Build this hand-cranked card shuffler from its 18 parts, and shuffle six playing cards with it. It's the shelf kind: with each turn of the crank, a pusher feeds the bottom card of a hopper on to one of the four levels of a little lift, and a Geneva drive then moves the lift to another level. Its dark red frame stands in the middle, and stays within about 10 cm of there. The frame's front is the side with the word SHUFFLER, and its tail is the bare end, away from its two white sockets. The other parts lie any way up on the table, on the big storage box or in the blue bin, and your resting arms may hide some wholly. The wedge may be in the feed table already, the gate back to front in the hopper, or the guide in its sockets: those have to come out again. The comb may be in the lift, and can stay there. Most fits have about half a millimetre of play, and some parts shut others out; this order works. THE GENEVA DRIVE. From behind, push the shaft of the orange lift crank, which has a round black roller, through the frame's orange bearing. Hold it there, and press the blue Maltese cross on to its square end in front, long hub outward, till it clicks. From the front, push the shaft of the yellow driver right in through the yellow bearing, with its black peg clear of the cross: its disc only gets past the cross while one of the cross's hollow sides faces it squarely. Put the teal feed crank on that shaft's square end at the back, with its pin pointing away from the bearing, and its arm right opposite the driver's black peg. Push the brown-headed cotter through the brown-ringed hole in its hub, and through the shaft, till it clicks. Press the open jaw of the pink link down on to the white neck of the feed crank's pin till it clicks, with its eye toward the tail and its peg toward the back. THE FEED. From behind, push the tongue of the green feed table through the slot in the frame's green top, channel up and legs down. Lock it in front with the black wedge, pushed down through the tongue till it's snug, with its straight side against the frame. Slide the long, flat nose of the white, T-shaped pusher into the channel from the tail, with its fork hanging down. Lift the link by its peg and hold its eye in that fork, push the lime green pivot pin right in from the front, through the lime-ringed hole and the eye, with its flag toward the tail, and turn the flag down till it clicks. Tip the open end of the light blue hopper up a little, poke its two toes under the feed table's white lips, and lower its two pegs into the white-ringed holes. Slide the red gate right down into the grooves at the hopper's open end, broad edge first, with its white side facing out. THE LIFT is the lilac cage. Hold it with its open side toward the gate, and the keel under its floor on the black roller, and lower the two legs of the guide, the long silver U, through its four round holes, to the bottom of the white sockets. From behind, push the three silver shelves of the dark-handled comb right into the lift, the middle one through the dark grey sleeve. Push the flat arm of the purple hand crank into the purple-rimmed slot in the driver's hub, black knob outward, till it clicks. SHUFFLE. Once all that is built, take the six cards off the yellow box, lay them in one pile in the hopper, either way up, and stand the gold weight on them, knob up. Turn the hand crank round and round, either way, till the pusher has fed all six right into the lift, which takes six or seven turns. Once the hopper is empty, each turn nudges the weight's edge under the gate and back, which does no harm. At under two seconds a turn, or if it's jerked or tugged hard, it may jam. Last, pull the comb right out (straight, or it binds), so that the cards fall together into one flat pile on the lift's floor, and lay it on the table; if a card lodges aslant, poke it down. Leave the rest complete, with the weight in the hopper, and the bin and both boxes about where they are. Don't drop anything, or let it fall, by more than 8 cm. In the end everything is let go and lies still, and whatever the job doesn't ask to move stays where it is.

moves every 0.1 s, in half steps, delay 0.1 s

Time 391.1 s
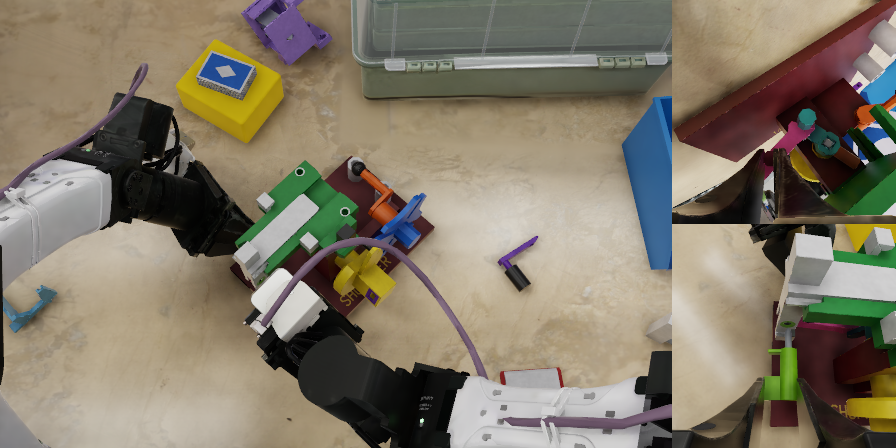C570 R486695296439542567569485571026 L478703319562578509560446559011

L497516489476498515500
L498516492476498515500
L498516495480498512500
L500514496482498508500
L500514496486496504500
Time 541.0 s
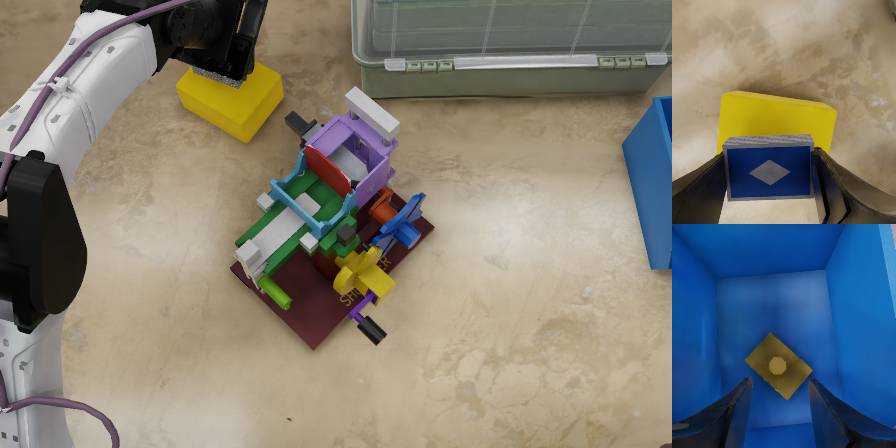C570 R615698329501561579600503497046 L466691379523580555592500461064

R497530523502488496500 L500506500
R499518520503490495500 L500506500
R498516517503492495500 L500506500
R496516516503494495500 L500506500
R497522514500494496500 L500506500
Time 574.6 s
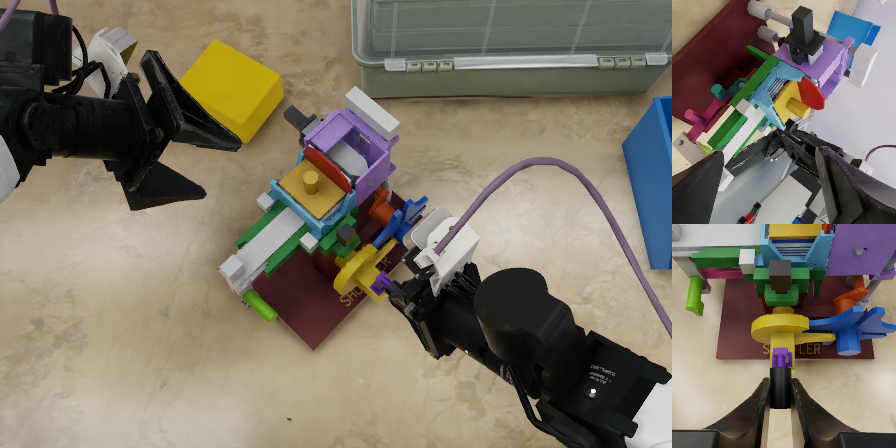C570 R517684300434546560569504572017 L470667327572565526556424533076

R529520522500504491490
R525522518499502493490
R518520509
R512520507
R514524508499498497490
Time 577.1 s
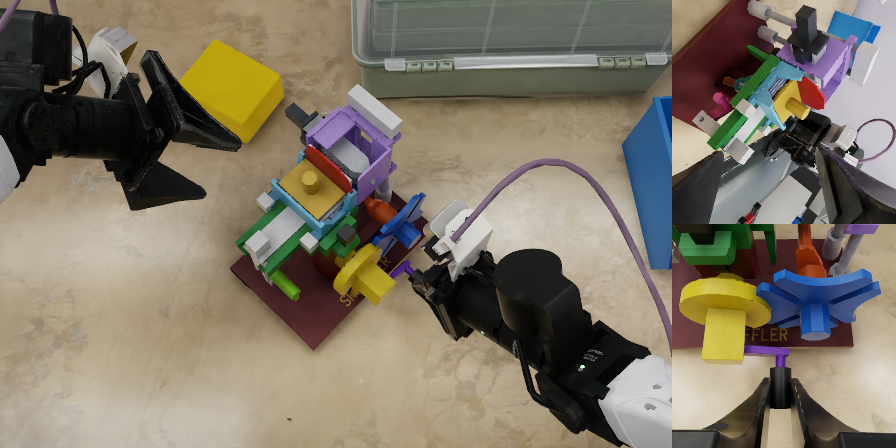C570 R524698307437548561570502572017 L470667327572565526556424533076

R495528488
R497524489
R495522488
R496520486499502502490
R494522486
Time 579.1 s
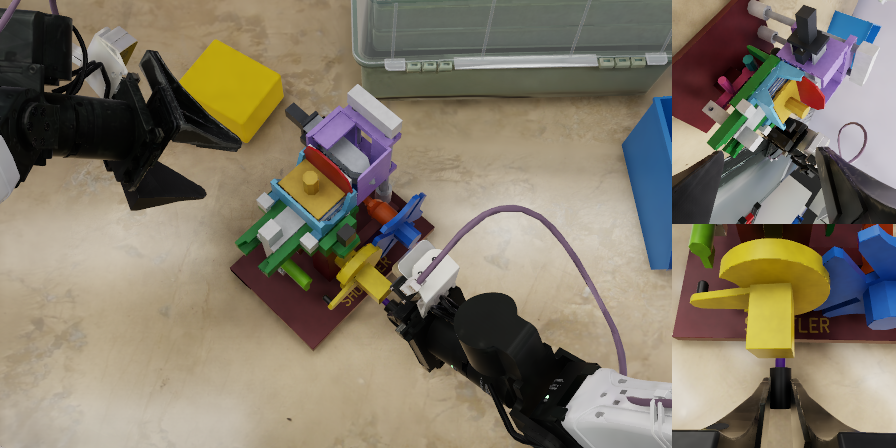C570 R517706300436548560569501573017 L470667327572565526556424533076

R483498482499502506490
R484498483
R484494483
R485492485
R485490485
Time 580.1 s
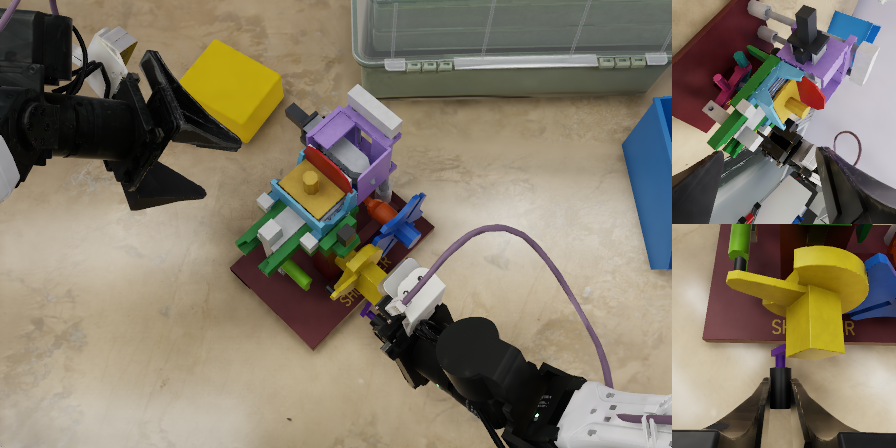C570 R512705295435546560568501573017 L470667327572565526556424533076

R484480487
R485480490
R487478491
R487476491498504504490
R487474491500504504490
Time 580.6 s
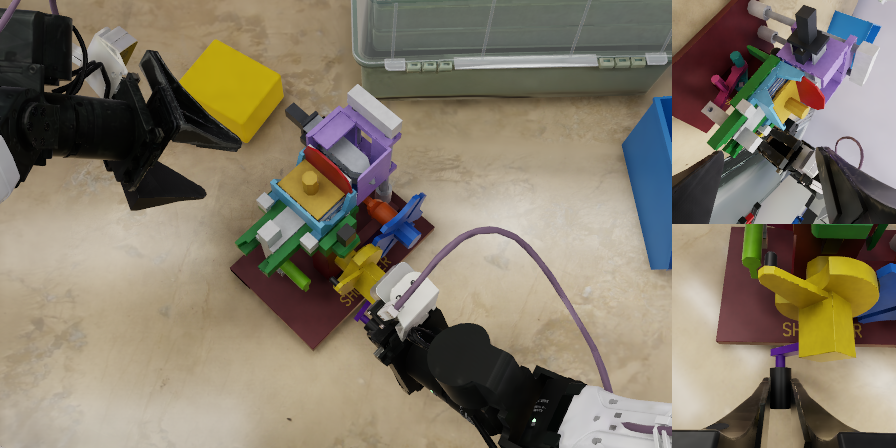C570 R511703294435547560568501573017 L470667327572565526556424533076

R486472492500504504490
R488474493
R489472494
R490468497
R490466497
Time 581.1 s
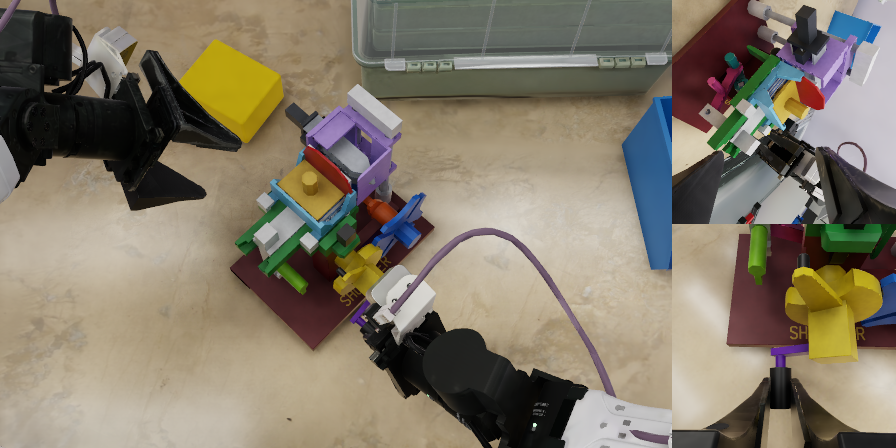C570 R510700292435546560568501573017 L470667327572565526556424533076

R492466498498506504490
R492468498501506503490
R496468500499506502490
R499468502
R499470502
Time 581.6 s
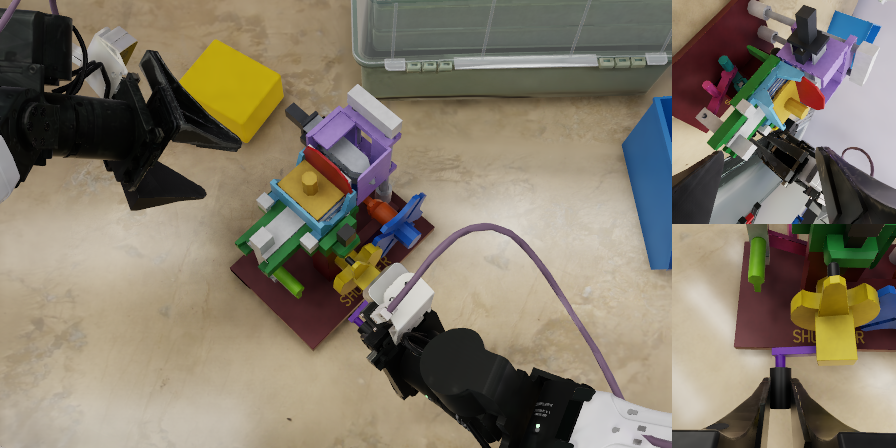C570 R509697292435547560568501573017 L470667327572565526556424533076

R501472503
R503478504500506500490
R503482504
R503484504
R503486504
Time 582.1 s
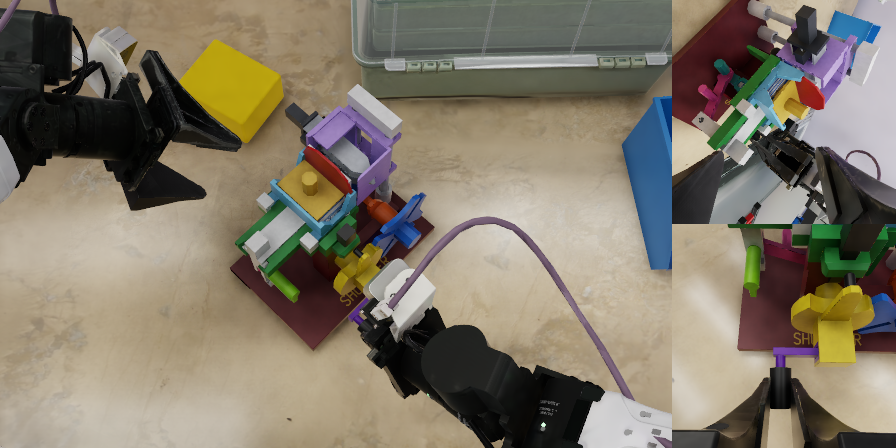C570 R509695291435547560568502573017 L470667327572565526556424533076

R503488504
R503488504
R503492504
R501496503
hold
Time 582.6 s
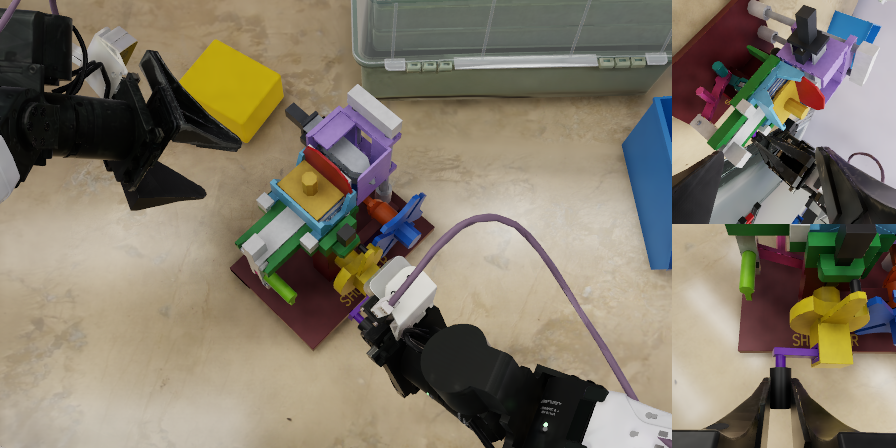C570 R509693292436547561569502572017 L470667327572565526556424533076

hold
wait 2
R501496503
R501490503500498500490
R501486503
R502482505
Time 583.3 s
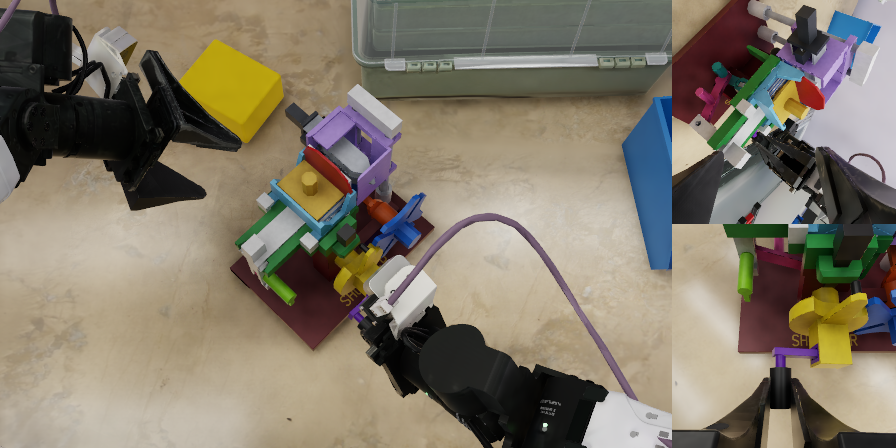C570 R509692292436547561570502571017 L470667327572565526556424533076

R503480504
R503482506
R505482507501496503490
R505482507
R505484507
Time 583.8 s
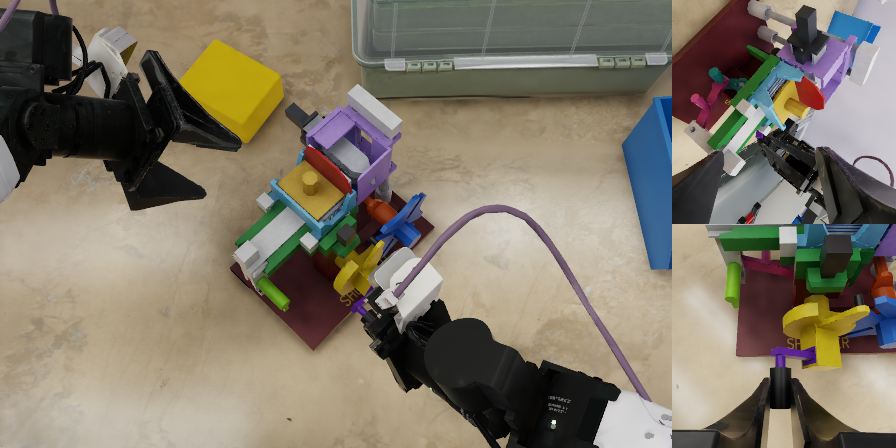C570 R510689293437546562571502570017 L470667327572565526556424533076

R504488505
R504492505501494498490
R506492506499492497490
R508492506499492497490
R510492510499492497490
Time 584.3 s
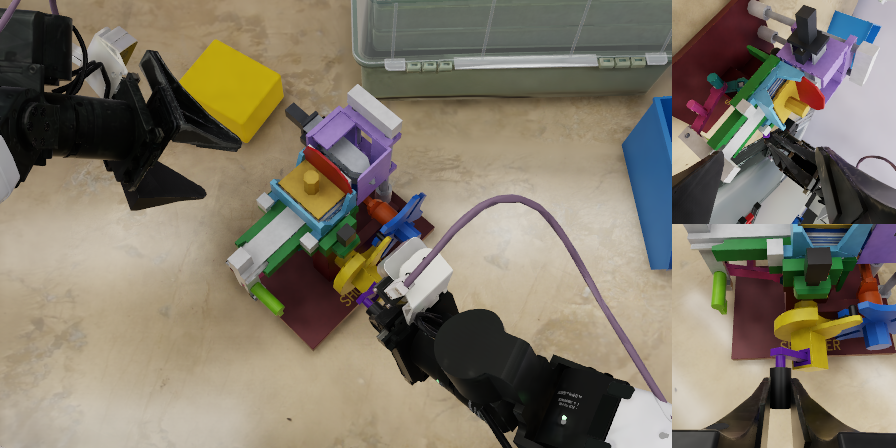C570 R511687294437546563572503569017 L470667327572565526556424533076

R510492507500492496490
R510494507500490496490
R510496507500490496490
R510498507499490497490
R508500506499488497490
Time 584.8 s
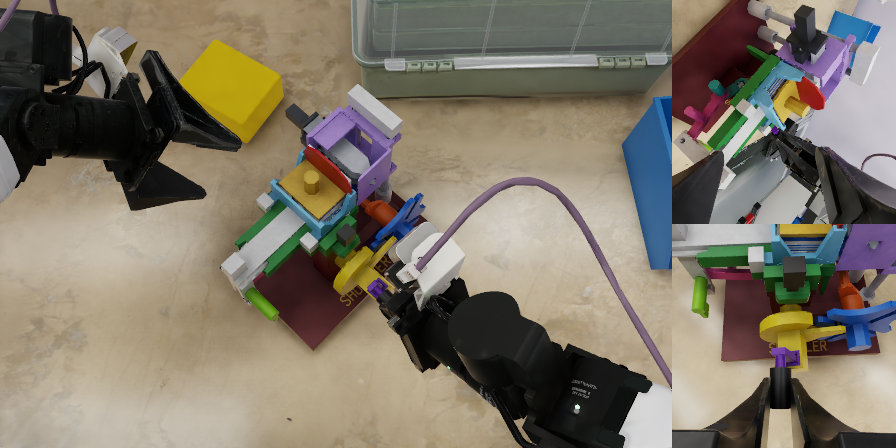C570 R514685297438546564573502568017 L470667327572565526556424533076

R508502506499488497490
R510502507501490498490
R510502507501490498490
R510504507501490498490
R508506506498490499490
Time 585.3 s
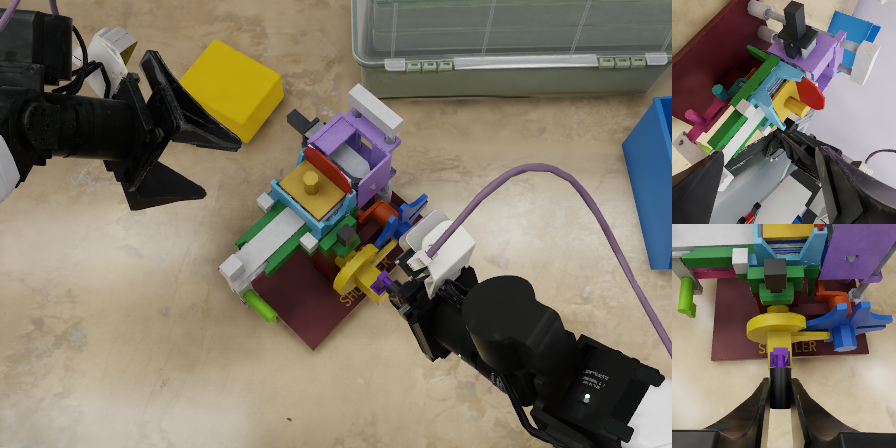C570 R517684300439547564573502569017 L470667327572565526556424533076

R508508506498490499490
R507508504500490500490
R506510506500490500490
R506510506500490500490
R506510506500490500490
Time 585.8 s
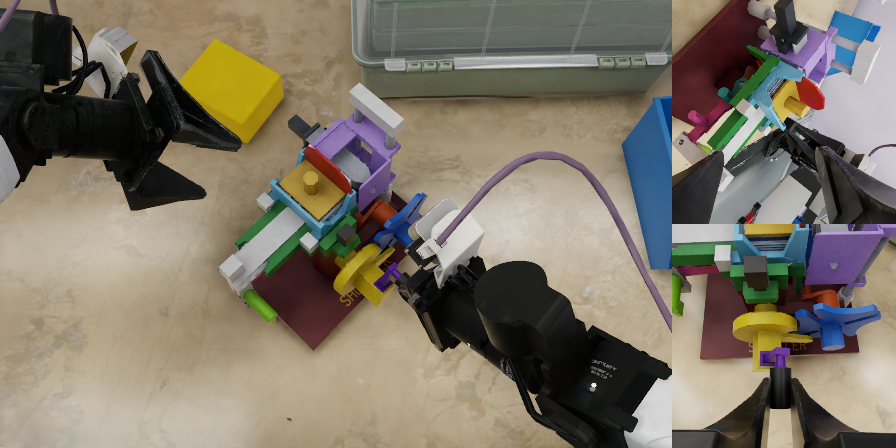C570 R519685302439548563572502569016 L470667327572565526556424533076

R508512506500492500490
R508516506501492498490
R510520507503492499490
R513524509503494499490
R513526509503494499490
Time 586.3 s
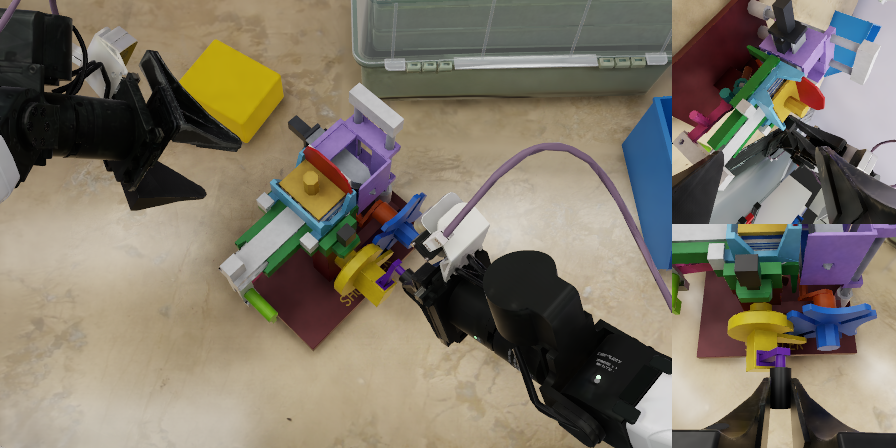C570 R520685303437548561571503570016 L470667327572565526556424533076

R515528510503494499490
R513528509502494496490
R511530508502494496490
R511532506
R511534506
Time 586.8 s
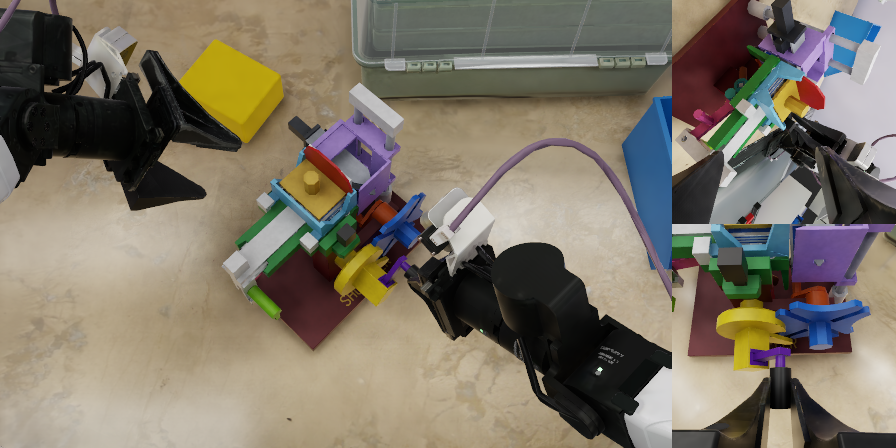C570 R522687305437549561571503570016 L470667327572565526556424533076

R512536504
R510538503
R510540503
R509536500
R505534498500494500490
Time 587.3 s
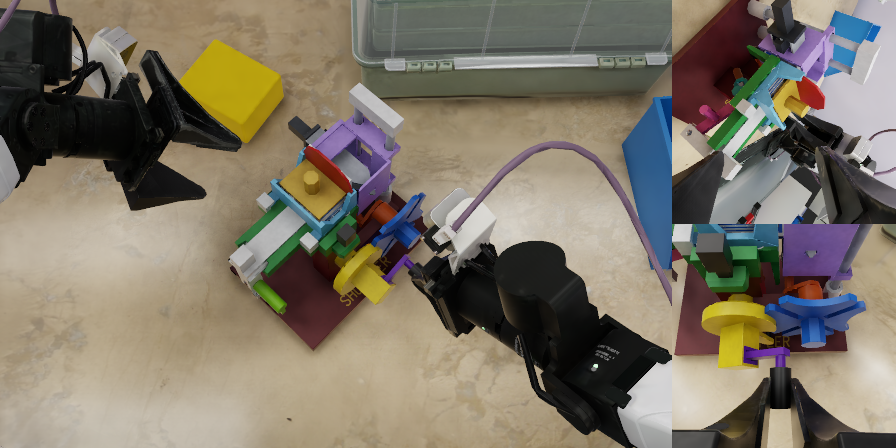C570 R523690306438549562571502570016 L470667327572565526556424533076

R505534496499494502490
R503538495499494502490
R503538495499494502490
R501538494499492502490
R500536491499492502490
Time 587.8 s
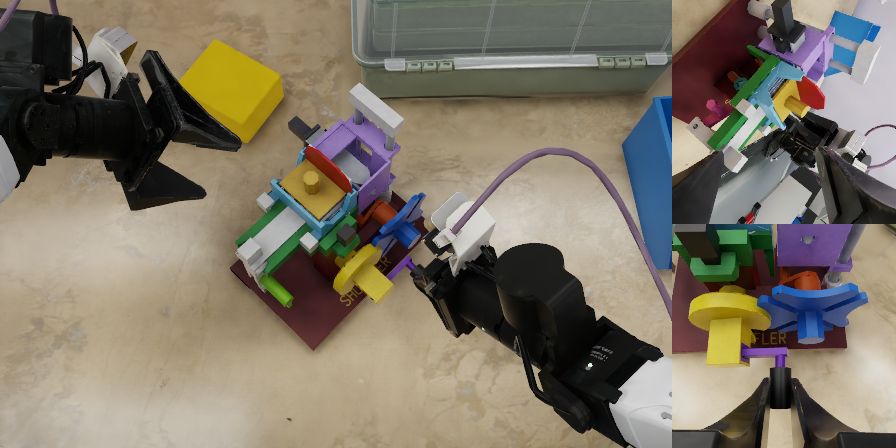C570 R524694307438549562571502570016 L470667327572565526556424533076

R500532491499492502490
R498530490501492503490
R496530486501492503490
R494532486499492502490
R492534485499492502490
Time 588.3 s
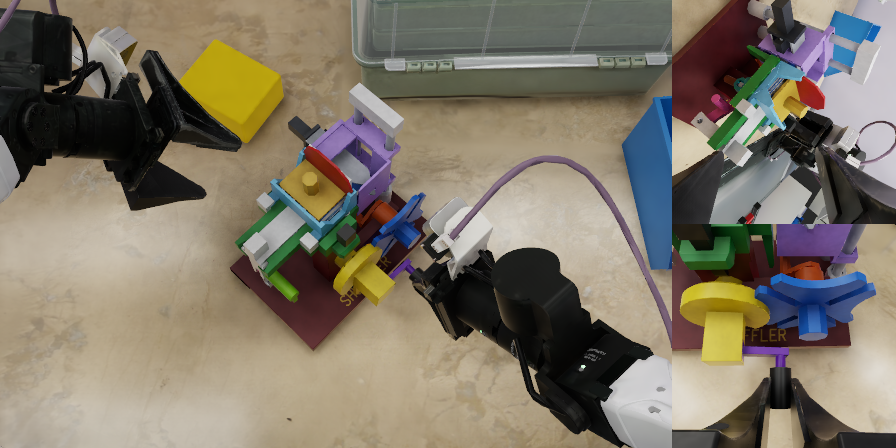C570 R524697307438549561571502570016 L470667327572565526556424533076

R494534486499494502490
R494534486501494503490
R496526486
R494524486
R493522483
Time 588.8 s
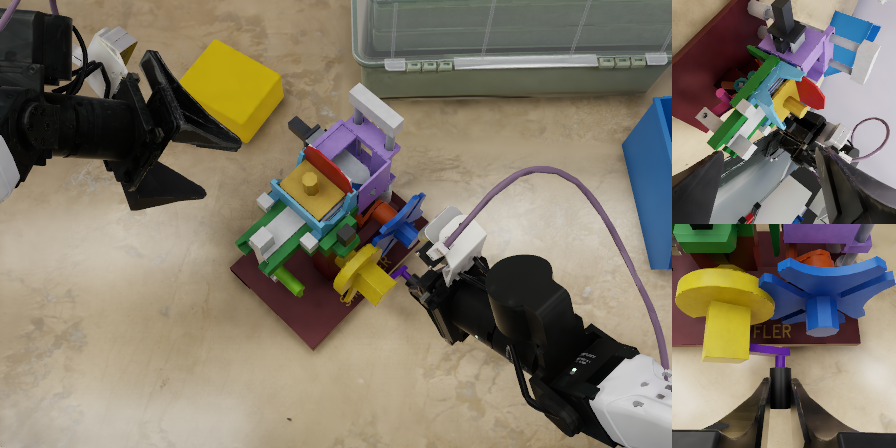C570 R523700306437549561570502571016 L470667327572565526556424533076

R490524481
R488526480
R486526479497496505490
R487524477499496506490
R487520477499496506490
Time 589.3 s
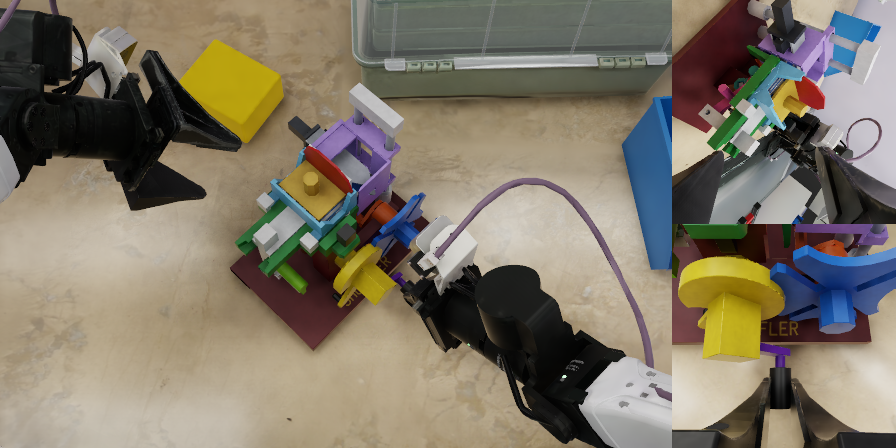C570 R522703305438549561570501571016 L470667327572565526556424533076

R485516476499496506490
R484516475499496506490
R482514474499494506490
R480514474498494508490
R478512473498494508490
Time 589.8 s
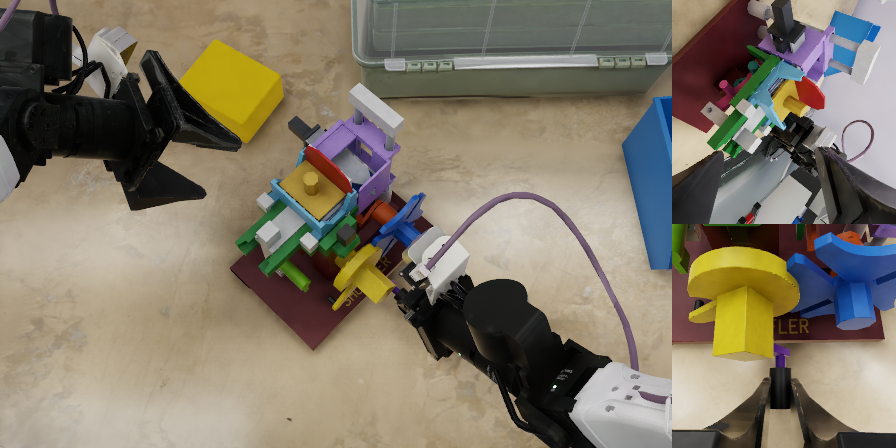C570 R520705303439549562571500570016 L470667327572565526556424533076

R482510474498494508490
R482506474498492508490
R482504474498492508490
R478502473498492508490
R475502471498490508490
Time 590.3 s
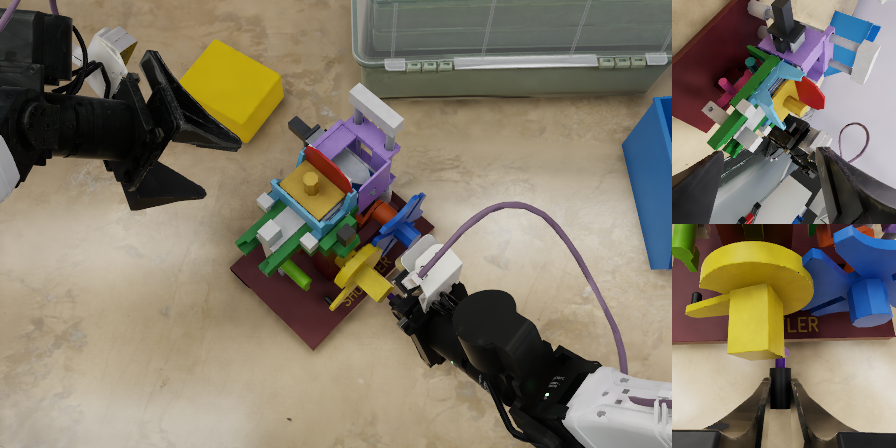C570 R518706301440549563572500569016 L470667327572565526556424533076

R473502470498490508490
R471500469500490509490
R474498472499490511490
R475494475499490511490
R477492479499492511490
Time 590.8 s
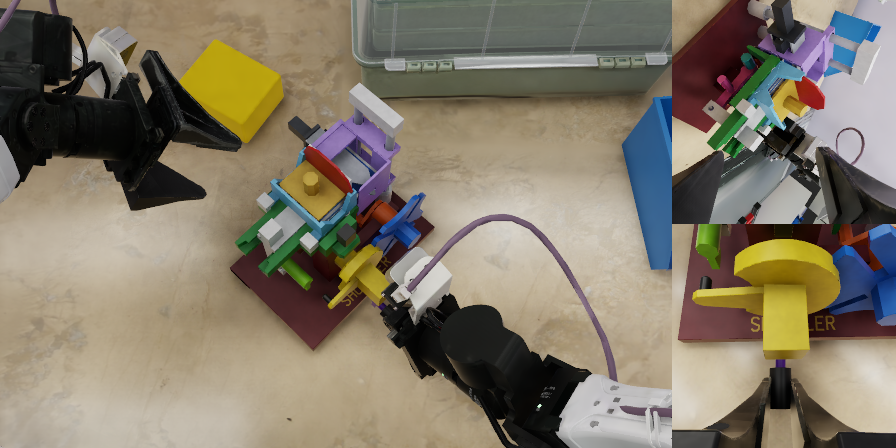C570 R516706299439549562571500570016 L470667327572565526556424533076

R476490476500492509490
R475486475500492509490
R474484477500492509490
R476482478498494508490
R478484482498494508490
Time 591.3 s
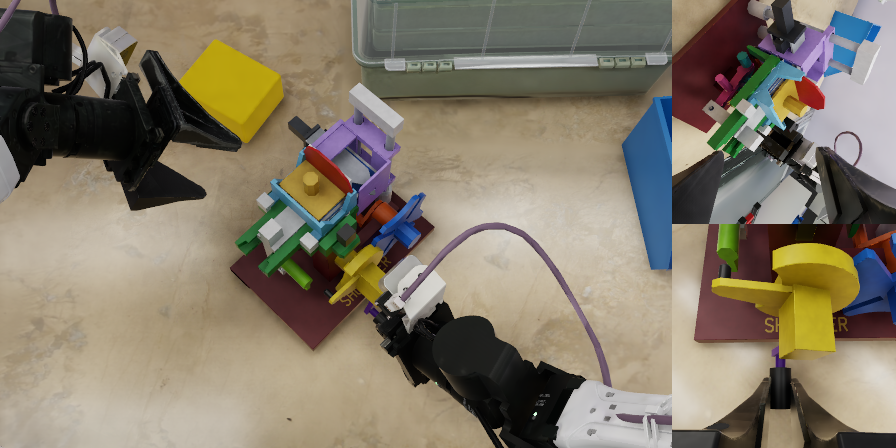C570 R513705296438548562571500571016 L470667327572565526556424533076

R482482483499494506490
R483480484499494506490
R482478483499494506490
R481476485501496507490
R482476486501496507490
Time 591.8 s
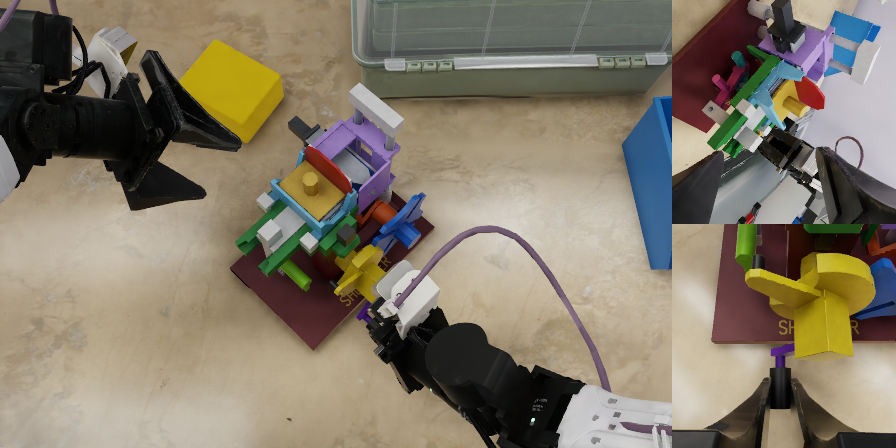C570 R511703294437548561570501571016 L470667327572565526556424533076

R483474489502498505490
R487478491
R489476492
R489476494
R489472494
